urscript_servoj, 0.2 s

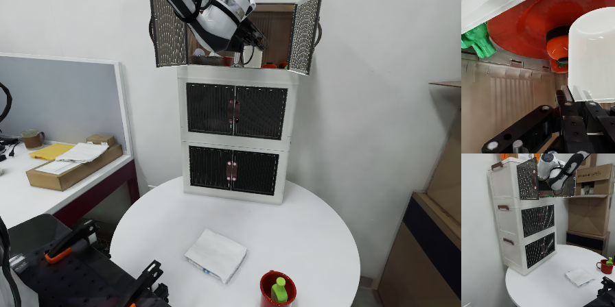R joints 6 34 -9 -79 -62 168 76, 895 4 654, 86 -26 -43, 31 95 5, 8. Camera 9 -373 618, 80 44 -40, 50 -87 4
servoj([0.1032, 0.5899, -0.1623, -1.3709, -1.0835, 2.9349, 1.3208])
rq_move(232)

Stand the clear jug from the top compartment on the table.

servoj([0.1670, 0.3334, -0.2409, -1.6656, -1.2144, 2.9510, 1.4414])
rq_move(254)
